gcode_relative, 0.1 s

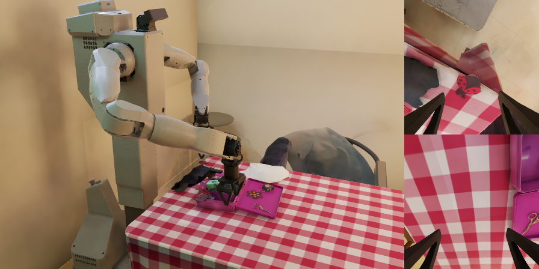R 595 -323 123, 4 -3 -100, 20 98 -3, 88. L 277 218 50, -2 0 -100, -44 90 1, 74. Camera 937 -1669 893, -31 89 -34, 95 33 0

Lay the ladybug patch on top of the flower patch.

T1 G91 G1 X0.0 Y0.0 Z0.0 A0.0 B0.0 C0.0 S89.7
T2 G91 G1 X2.6 Y-0.2 Z-1.9 A0.1 B-0.1 C-0.7 S68.6
